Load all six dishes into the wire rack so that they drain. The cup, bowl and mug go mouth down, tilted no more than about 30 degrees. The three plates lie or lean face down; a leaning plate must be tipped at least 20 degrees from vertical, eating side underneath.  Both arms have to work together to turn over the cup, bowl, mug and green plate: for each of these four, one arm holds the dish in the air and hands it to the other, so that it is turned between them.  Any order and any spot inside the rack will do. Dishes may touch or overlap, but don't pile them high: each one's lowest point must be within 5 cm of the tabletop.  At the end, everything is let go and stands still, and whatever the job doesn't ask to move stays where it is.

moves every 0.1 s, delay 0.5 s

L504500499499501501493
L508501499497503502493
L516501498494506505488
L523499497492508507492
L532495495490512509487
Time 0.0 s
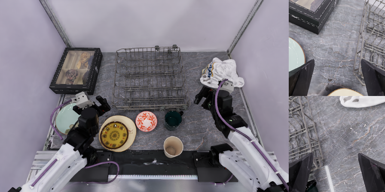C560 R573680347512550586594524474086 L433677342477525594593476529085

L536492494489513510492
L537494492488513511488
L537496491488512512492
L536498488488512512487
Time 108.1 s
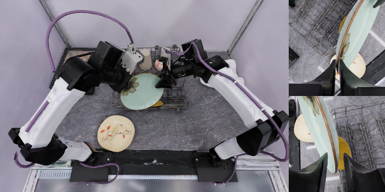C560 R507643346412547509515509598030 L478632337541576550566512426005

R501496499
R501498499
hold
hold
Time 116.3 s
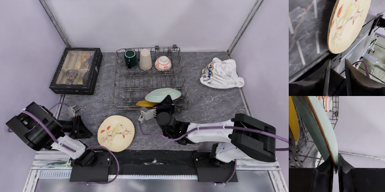C560 R523673346486519597498402519006 L426697304577562514561422510025

R518494499503510499495
R514495499503508499495
R511497499502506499495
R508498499501505499495
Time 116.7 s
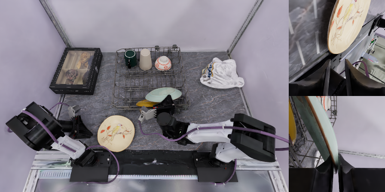C560 R524672346488517598499402517006 L426697304577562514561421510025

R504499500
hold
hold
R498501501
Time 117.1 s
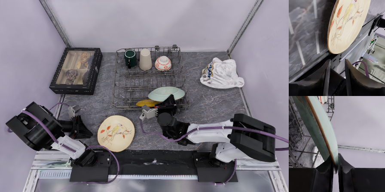C560 R528671345495514599499401514006 L426697304577562514561421510025

R498501501
R498501501
R498500501
R498500501
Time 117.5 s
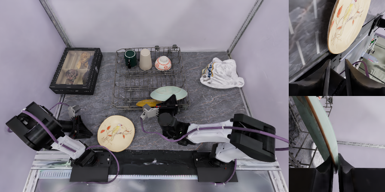C560 R529670345498513599499401513006 L426697304577562514561421510025

R497499501
R497499501
R497498501
R497498501
R497498501
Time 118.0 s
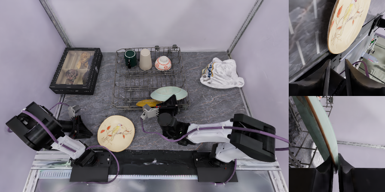C560 R529671345498514599498401514006 L426697304577562514561421510025

R497498500
R498499500
hold
hold
hold
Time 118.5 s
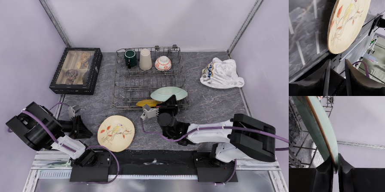C560 R529671345498514599498401514006 L426697304577562514561422510025

R502502500501499501495 L502506501
R504504501 L505512501
R506511501503499501507 L511522503
R508519500503499500500 L519531502
R510527500503499499514 L526532503498499497500
R510528500502499498508 L527530505499498497500
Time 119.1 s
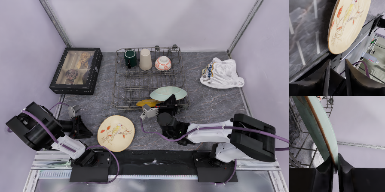C560 R529670345498514599499401514006 L425697305577562514561422510025

R508520500502499499511 L524522507500497498500
R508519498 L523516507500496498500
R508519497499499495509 L519509506499496498500
R508520495498499494506 L516505505499496498500
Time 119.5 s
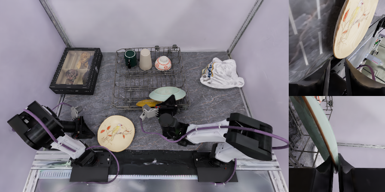C560 R528674346496512599502401512009 L429704305576563512563423508025

R509520490498499493500 L510502504500496498475
R509521484497499492500 L507500502500496498475
R512520475496499491500 L507500500500497497485
R512517468496499492500 L505501499500498498493
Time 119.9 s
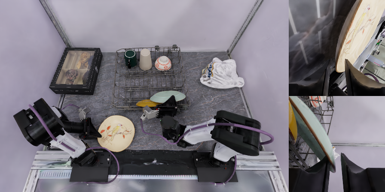C560 R528676346496508600507401508020 L434709306576564512563423508025

R517513466495497494500 L507496497500498498493
R523507467495497497500 L507490496500499499493
R530505475493495500500 L509479494
R534507481492495500500 L512469491
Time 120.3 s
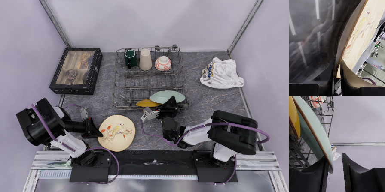C560 R528677344494507600508401508025 L436710307576563513563423509008

R537508492490495501512 L514468489497500498493
R536510500488495501512 L515469487495500495494
R536510509485496502524 L514477487492499493494
R537511516482498502516 L512483489492499492494
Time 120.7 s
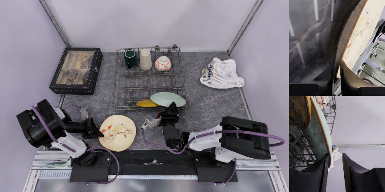C560 R529676336489508599512401510025 L437709307576563515562422509007

R534510516479497502527 L509487493493499493494
R532507516477496503516 L508489495494499494494
R529508508476495503529 L507489496495499495494
R524512501476493503518 L507490496495499495494
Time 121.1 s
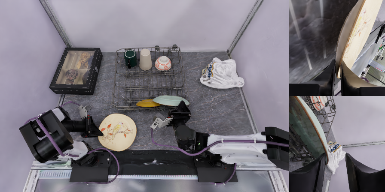C560 R537668334483510598528405514039 L438703307573566518566425505007

R513520494476490502513 L506490497496499495494
R506526491477490500500 L504492498498499496494
R504528490479491500500 L502494500499499497494
R503525490481492500500 L502497501
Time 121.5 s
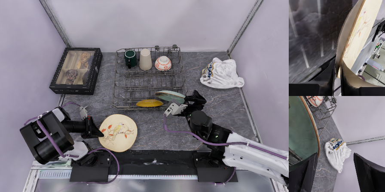C560 R550660341485517597543412522070 L439701305574565516565424507007

R503522491484493500500 L501498502
R502519491486494500500 L500500502
R499520492488495500500
R499520492488496500500
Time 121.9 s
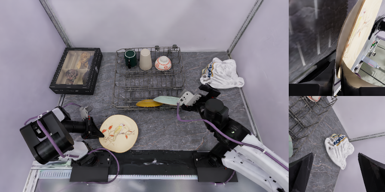C560 R558656343481528594550420534085 L440699304576563513563423511007

R501519493488496500500
R504516493489497501500
R502516494490497500500
R498519493491497499500
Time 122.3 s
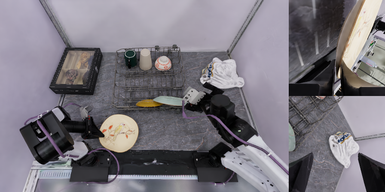C560 R560655342478534591551424540085 L441699304577562514561422511007

R496521494491496499500
R496520494492497499500
R497520495492497499500
R497519495492497498500
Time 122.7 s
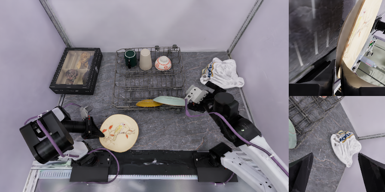C560 R562654342478536590553427542085 L441699304577562514561422511007

R498518496493498498500
R499514497495499499500
R500510498497500499500
R500508499
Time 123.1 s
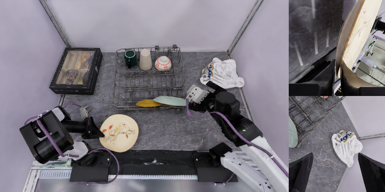C560 R561655341477537590553428544085 L441699304577562514561422511007

R501507500
R501506500
R501505500
R500503501
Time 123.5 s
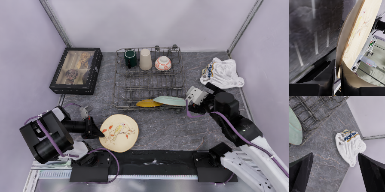C560 R561657340475541588552430548085 L441699304577562514561422511007

hold
hold
hold
R500498501
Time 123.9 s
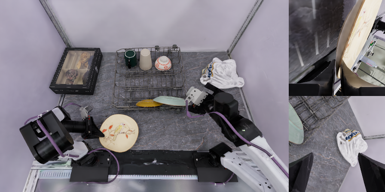C560 R561658340475543587552430549085 L441699304577562514561422510007

R500498500
R500498500
R500498500
R500498500
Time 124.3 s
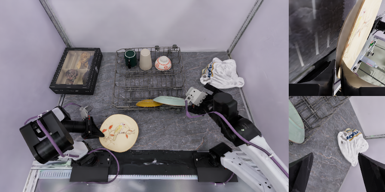C560 R561659340475543587551430550085 L441699304577562514561422510007

R500498501
R500498501 L502497500502502501494
R500498501 L503493501504503502494
L506485501508505504494
L509477502512507505494
L513467502516509506494
L516460502518510505494
L519456503519510505494
L519455503519510505494
L519454504518509505494
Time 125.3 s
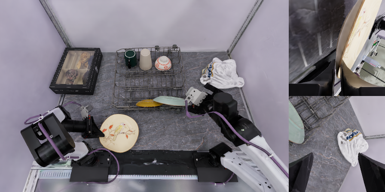C560 R561659340475543587551430549085 L441698305575564515564424504007

L518454506518507505494
L516454509518506506494
L514454512519505507494
L510455516520503509494
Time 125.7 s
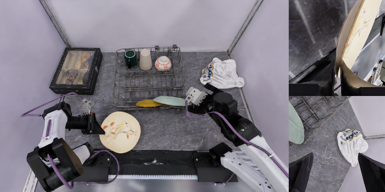C560 R561659340475543587552430549085 L445686306570569520572435475007

L506456521521502512494
L501456528522499515494
L498455536524498517494
L495454543526496518494
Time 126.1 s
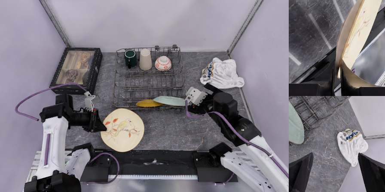C560 R561659340475543587552430549085 L450674307568569525571446456007

L493455550527494519494
L492457555529493519494
L492456559531493519494
L493457562533492518494
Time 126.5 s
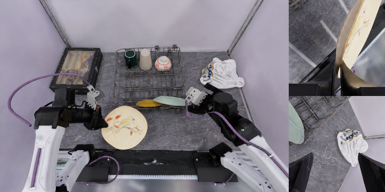C560 R561659340475543587552430549085 L454661307564571529570461440007

L495455563535493517494
L498457564537493515494
L500457564539494514494
L503457562542494512494
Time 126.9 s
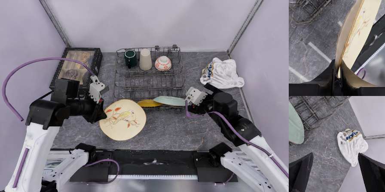C560 R561659340475543587552430549085 L454650315552576539571487430007

L506456561543495511494
L509460559544495510494
L510466556543494509494
L511471552542493509494
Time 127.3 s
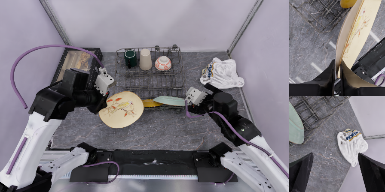C560 R561659340475543587552430549085 L455647324541577549569509428007

L512468548544493508494
L513467544545492506494
L513470539544491506493
L511476535541489508494
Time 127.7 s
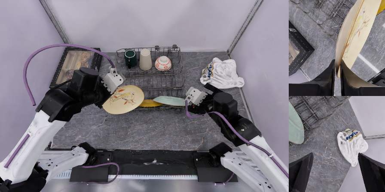C560 R561659340475543587552430549085 L458644334534568565561536429007

L511474531541488507494
L511475527539487507494
L509478522537487507494
L507482517535486508494
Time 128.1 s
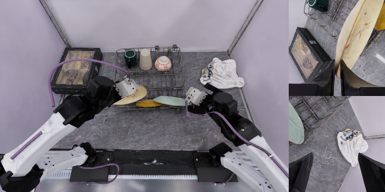C560 R561659340475543587552430549085 L464648341530556577548561437007

L504485512533486508494
L502486508530485507494
L499484505527485504494
L496480504524485501494
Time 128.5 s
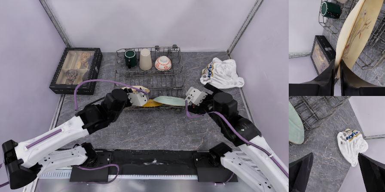C560 R561659340475543587552430549085 L471657346524541588528584454007

L491473503520486495494
L488474502518486494494
L488476500516487493494
L489482499514487494494
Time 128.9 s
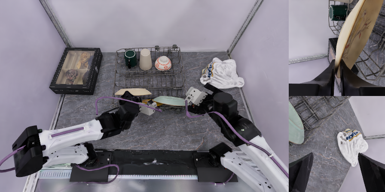C560 R561659340475543587552430549085 L477666347518530594506595469007

L489486498513488495494
L488485498512488494494
L486482499512488492494
L487481499511488492494
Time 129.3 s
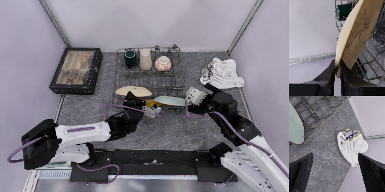C560 R561659340475543587552430549085 L478667348516523596499597477007

L487482498511489493494
L487484497510489493494
L487484497510489492494
L485482498509489491494
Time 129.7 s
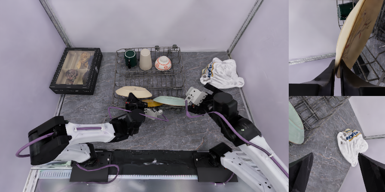C560 R561659340475543587552430549085 L480670347514520597493598481007

L485480499509489489494
L484479498509489489494
L484480498508489489494
L484480498508489489494
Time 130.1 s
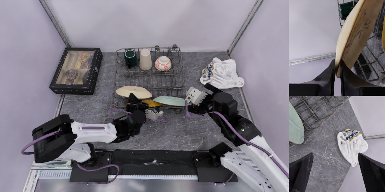C560 R561659340475543587552430549085 L480670347513518597490598483007

L485481498508490490494
L488482499507491490494
L490484499506493491494
L494487500505495492494
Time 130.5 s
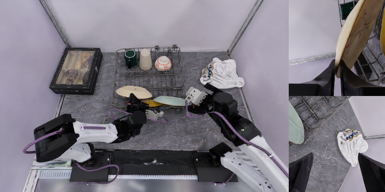C560 R561659340475543587552430549085 L480670347512517598489598484007

L497490500503497494494
L499494500502499496494
hold
L502500500
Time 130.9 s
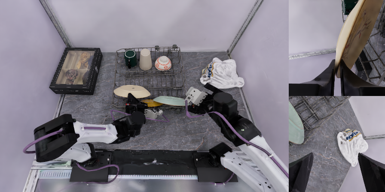C560 R561659340475543587552430549085 L478668347507513599493599487007

L503502500
L502503500
L502503501
L502503501
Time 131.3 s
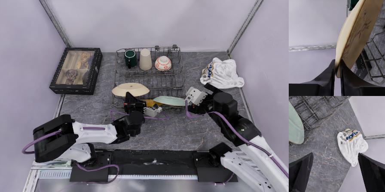C560 R561659340475543587552430549085 L476665347503509600500600491007

L502502501
L502503501
L502503501
L501502501
L501502500
L500502500
L500502500
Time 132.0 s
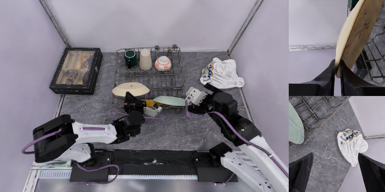C560 R561659340475543587552430549085 L476665347504508600501600491007

hold
L500505499
L500508497
L500515495
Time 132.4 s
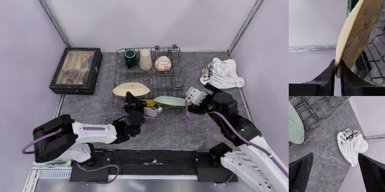C560 R561659340475543587552430549085 L477665347505509600501600491007

L500520493
L500522494500499499514
L499521495501498497505
L498515496502498495511
L497514495502498495500
L497512494502498495511
L498511493501498496507
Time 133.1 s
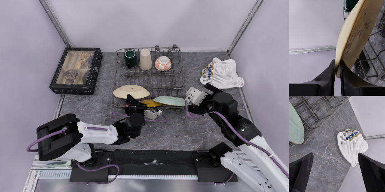C560 R561659340475543587552430549085 L477671346506511599496599489007

L498511488501498496505
L496512483501498497500
L494511477500499496500
L492508473499500496500
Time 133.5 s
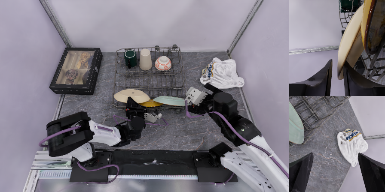C560 R561659340475543587552430549085 L477677345506511599496599490020

L490501472497502493500
L487496471496504492500
L481493478494506490500
L478495483492507491500
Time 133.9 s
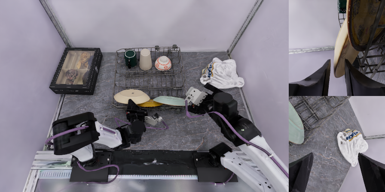C560 R561659340475543587552430549085 L478679340508510599496599491024

L473496495489505491515
L474495503488505490515
L470495513485502490526
L466495520483500491516
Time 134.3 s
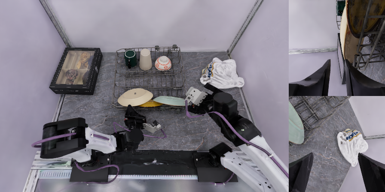C560 R561659340475543587552430549085 L477676332516510598506599489024

L467495521481500491526
L471492519479501490516
L484500510482503493511
L484501505480504493517
